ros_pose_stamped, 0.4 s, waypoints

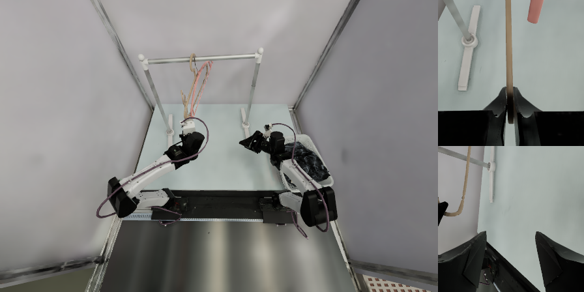R 294 -118 190, 65 68 -36, 13 -55 -82, 61. L 298 180 242, 90 21 -38, 21 -98 -4, 7. Camera -168 16 950, 51 1 -86, 1 -100 -1
right_pose: {position: {x: 0.2936, y: -0.1184, z: 0.1904}, orientation: {x: -0.816, y: 0.110, z: -0.334, w: 0.459}}
right_gripper: {position: 0.0610}
left_pose: {position: {x: 0.2976, y: 0.1798, z: 0.2422}, orientation: {x: -0.826, y: -0.079, z: -0.553, w: 0.074}}
left_gripper: {position: 0.0068}

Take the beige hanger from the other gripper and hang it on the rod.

right_pose: {position: {x: 0.3126, y: -0.0709, z: 0.2128}, orientation: {x: -0.712, y: 0.144, z: -0.345, w: 0.595}}
right_gripper: {position: 0.0536}
left_pose: {position: {x: 0.2978, y: 0.1116, z: 0.1645}, orientation: {x: -0.849, y: -0.039, z: -0.525, w: 0.047}}
left_gripper: {position: 0.0000}
